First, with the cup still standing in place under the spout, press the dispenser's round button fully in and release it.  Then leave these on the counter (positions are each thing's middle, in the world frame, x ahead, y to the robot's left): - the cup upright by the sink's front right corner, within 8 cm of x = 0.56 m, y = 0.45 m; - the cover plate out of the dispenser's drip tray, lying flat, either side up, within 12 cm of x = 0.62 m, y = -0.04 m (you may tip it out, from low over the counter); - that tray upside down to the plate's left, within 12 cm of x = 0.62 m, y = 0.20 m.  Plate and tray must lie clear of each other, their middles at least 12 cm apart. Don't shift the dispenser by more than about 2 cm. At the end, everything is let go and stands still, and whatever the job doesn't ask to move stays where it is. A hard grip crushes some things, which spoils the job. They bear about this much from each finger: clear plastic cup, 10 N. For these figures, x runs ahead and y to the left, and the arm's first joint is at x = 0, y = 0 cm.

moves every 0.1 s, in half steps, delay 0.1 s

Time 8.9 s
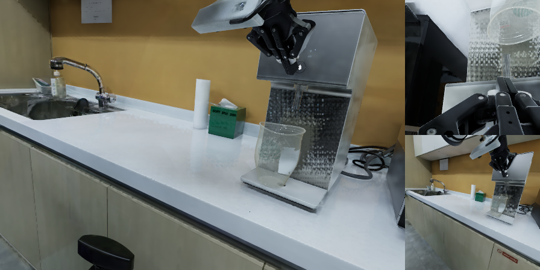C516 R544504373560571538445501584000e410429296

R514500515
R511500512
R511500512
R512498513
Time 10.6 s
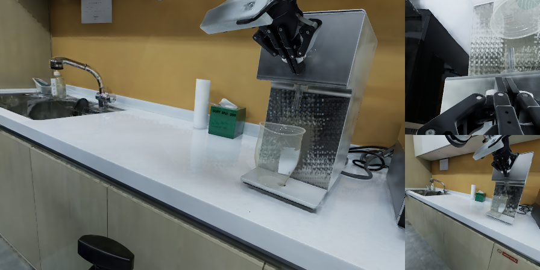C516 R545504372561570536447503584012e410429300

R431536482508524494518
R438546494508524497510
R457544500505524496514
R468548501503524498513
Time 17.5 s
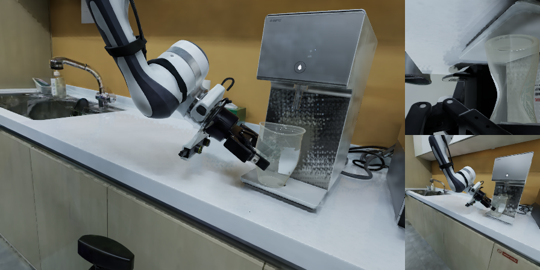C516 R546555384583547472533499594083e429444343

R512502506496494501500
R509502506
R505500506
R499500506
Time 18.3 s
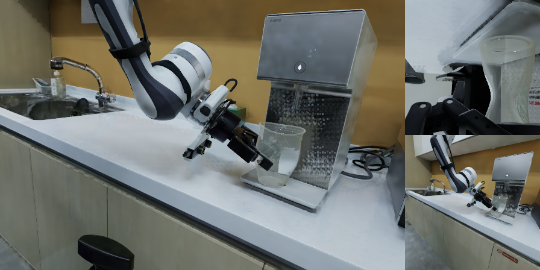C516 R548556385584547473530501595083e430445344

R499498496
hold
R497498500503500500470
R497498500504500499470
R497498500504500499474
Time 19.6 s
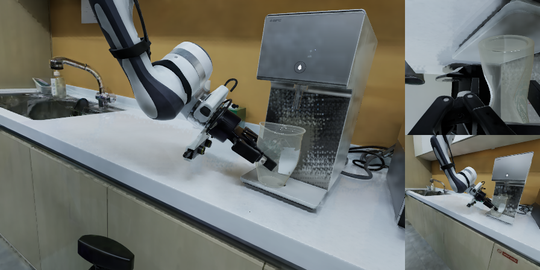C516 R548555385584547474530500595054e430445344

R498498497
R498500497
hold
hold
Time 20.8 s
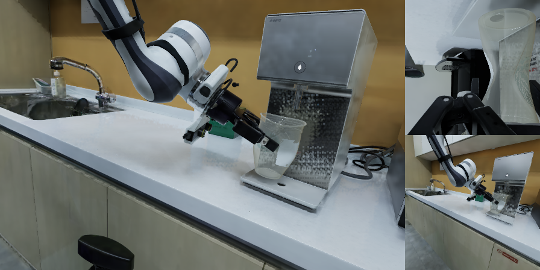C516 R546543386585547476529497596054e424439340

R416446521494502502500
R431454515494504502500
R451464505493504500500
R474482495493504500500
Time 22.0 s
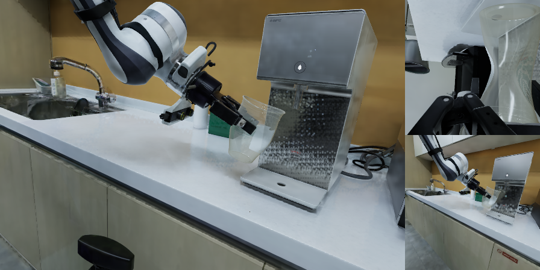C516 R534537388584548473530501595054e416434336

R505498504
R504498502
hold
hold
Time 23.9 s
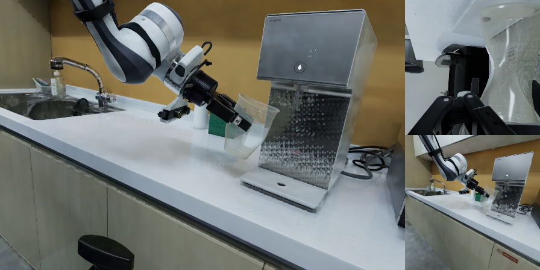C516 R529537399585548479523501597054e414435340

R335514756500448493500e458518570
R376510687500462493500e468516554
R348510693501458492500e461518557
R311514707503452490500e448520560
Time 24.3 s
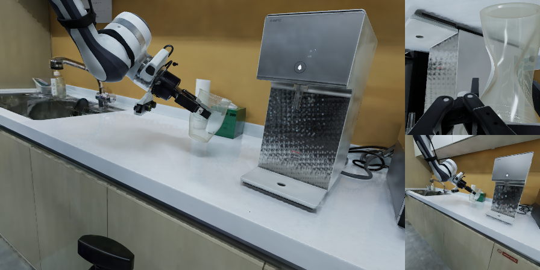C516 R505539433588547500499502600054e408437348

R352508658504462492500e460516546
R299512678506454491500e443520551
R251514685506448491500e429522552
R307510639507460492500e443518541
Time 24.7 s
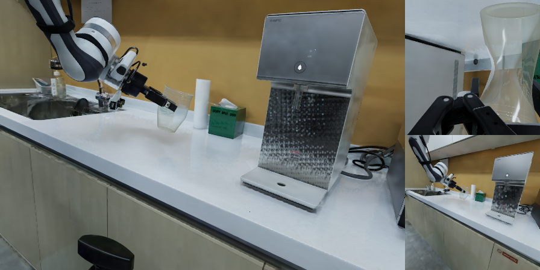C516 R474541460587545522475502597054e400439354

R259514643507454492500e429522542
R227514633508450491500e418522537
R295510598508462494500e438518527
R263512588508458494500e428520525
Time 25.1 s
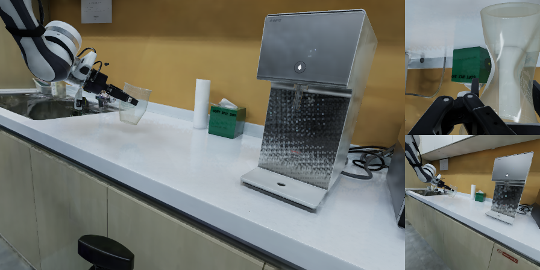C516 R430544481579542545450502586054e387442360

R250512575509456496500e423520518
R230512565509452496500e417522513
R302508543509466496500e437518510
R326508529509470496500e445516507
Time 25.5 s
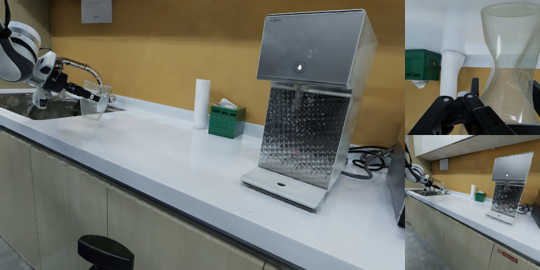C516 R396545489569541560434502575054e378443361

R365506520509476498500e456514506
R399504516509482498500e468512504
R440502513507488500500e480508503
R473500511507494500500
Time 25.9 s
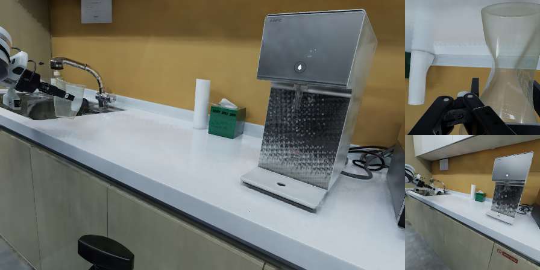C516 R378546490563540567426502568054e372445361

R494498509507496500500
R500498510507498500500
R500498510507498500500
R499498508506498501500
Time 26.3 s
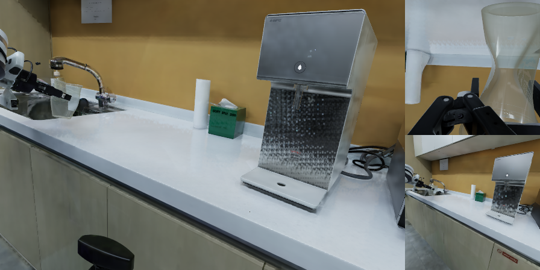C516 R377546490562539568426502567054e371445362

R499500506
hold
hold
hold
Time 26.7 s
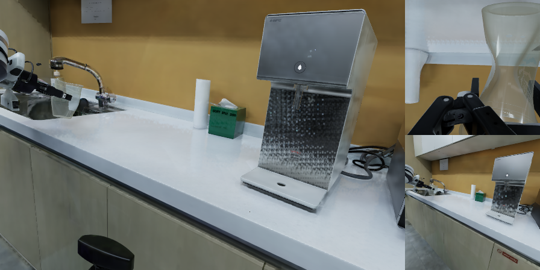C516 R377546491562538569426500567054e371446362

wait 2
R497522500
R497546500503500500500
R497558500
R498560501
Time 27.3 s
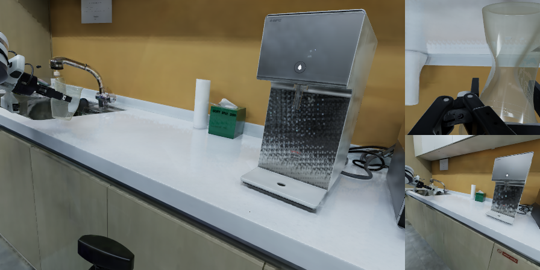C516 R377550491561538569425500566054e370447363

R500550503
R501540504
R501524504500500500530
R500510503500500500530
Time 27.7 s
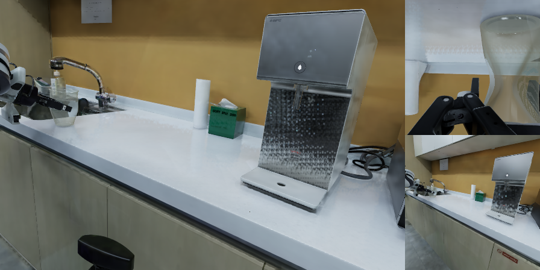C516 R377558491561538569425500566061e369451367

R500502503500500500527
R500498500500500500518
R500498500500500500508
hold
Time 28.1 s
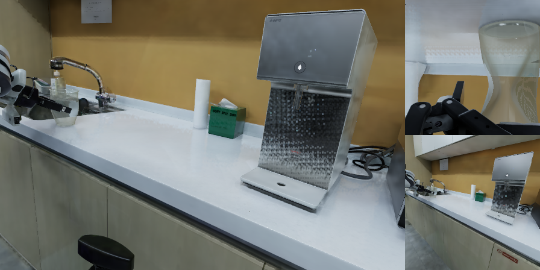C516 R377558491561538569425499566084e368451367

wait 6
R482496476
R460492455
R458490449
R451480432
R451470419497504502500
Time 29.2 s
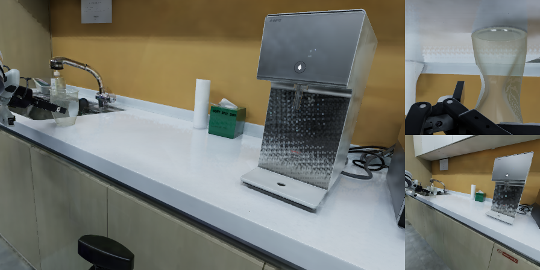C516 R370558488560537571424500565083e366450365

R460468425495504504500
R459442416489504508500
R457420410484504512500
R472390413475500517486
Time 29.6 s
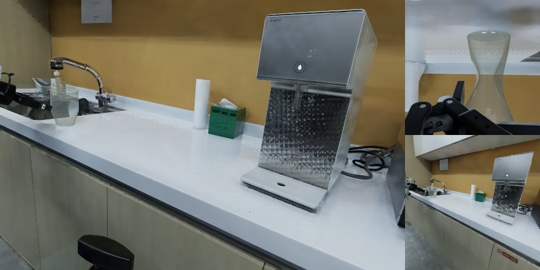C516 R362554480560540569425498566083e367444358

R485370418467494523486
R505358428462490529473
R522354436457488533482
R528354438458484534467
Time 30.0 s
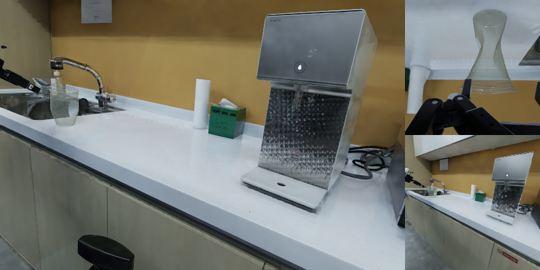C516 R360534473554558562425500566060e374434345

R525358441458482534476
R514404452471486525486
R505448464482488513495
R495492474490490507500
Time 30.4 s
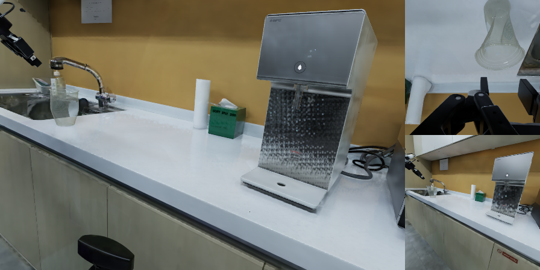C516 R364515468542573554422499562036e382428332

R493514480492494503500
R493516485494494505500
R494508489495496504500
R497502492
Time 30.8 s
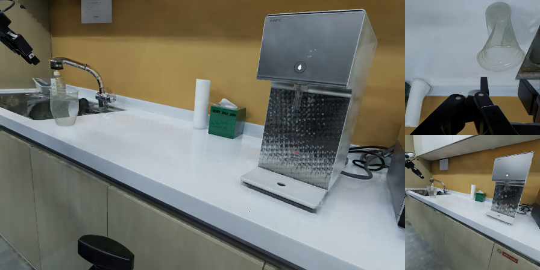C516 R363517466540575553421500561036e382427330

R499498496
R499496496
R499496496
R500496497
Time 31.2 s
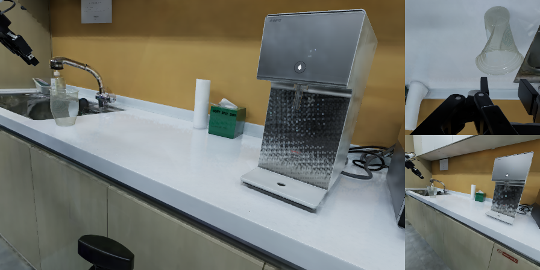C516 R363517466539575553420500560036e383427330

R500496497
hold
hold
hold
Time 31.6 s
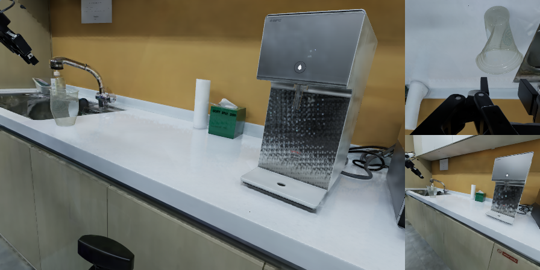C516 R363516465539575553420499560036e383427329

hold
R503502500e501500502
R510506500497502502500e501500502
R520512500494504505500e502502506
R536520501489506506500e504502509
R550528502488506507500e505502514
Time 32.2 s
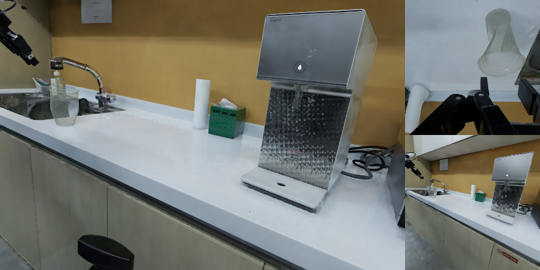C516 R365518465538577550421500561036e383427329

R562536503486508511500e508504517
R571542504482510513500e509504521
R579548505481512517500e511506527
R586554507480514520500e513508533
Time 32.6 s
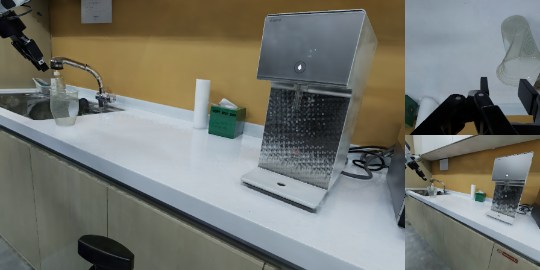C516 R375522463536584541425500566036e385427330

R593558510481514525500e515510536
R600560509483514528500e519510538
R604558508486516531500e523512540
R608558506487518532500e527512539
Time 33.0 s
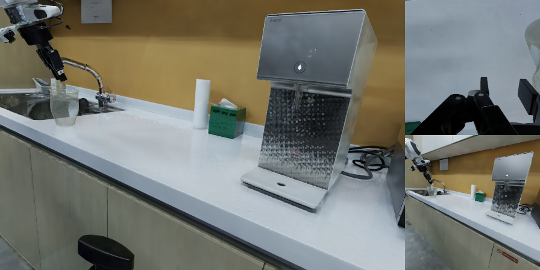C516 R391530462526592529431496572036e388428333

R614556504489518536500e533512540
R621554504493520538500e539514538
R629550505499522538500e543514537
R638546503505524539500e549516535
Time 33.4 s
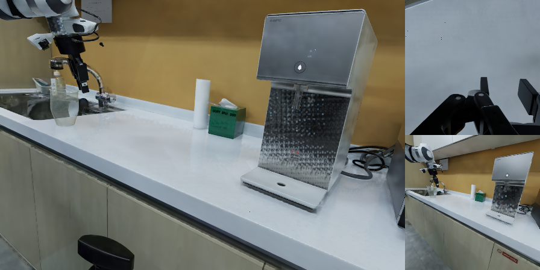C516 R411536460510597523441487579036e393429336

R645544503511524537500e553518533
R654540498515526536500e557518529
R662538492518530534500e562520526
R671536483523532530500e566520520
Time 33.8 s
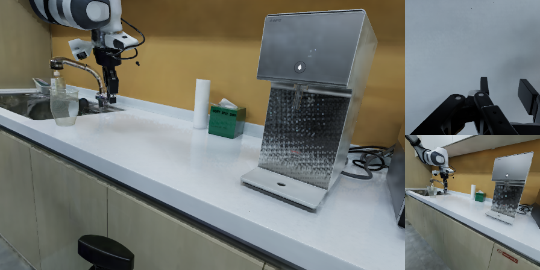C516 R436541457494595530457470585036e400431338

R677534476526534528500e569520515
R683532466528538524500e571522511
R687532455530540520500e574522504
R689530444531542514500e574522499
